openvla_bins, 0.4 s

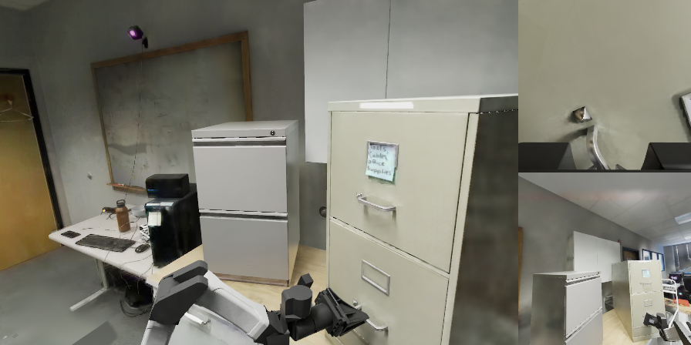R 269 382 759, 89 -11 43, 19 -79 -59, 17. Camera 779, -5 -97 -23

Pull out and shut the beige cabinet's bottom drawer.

122 129 125 128 128 128 194
